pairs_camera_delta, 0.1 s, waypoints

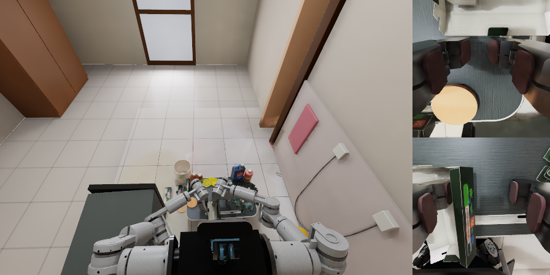R 122 568 1537, 2 65 76, 100 -2 -1, 101. L -6 586 1512, 15 64 75, 3 76 -65, 39. Camera 1549, 2 -65 -76

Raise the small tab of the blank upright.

R: position x=+1 y=+0 z=-1 rotation rx=-0.2 ry=+0.1 rz=+0.6 grip=-1 | L: position x=+6 y=-7 z=-5 rotation rx=+0.1 ry=+0.0 rz=-0.1 grip=+1
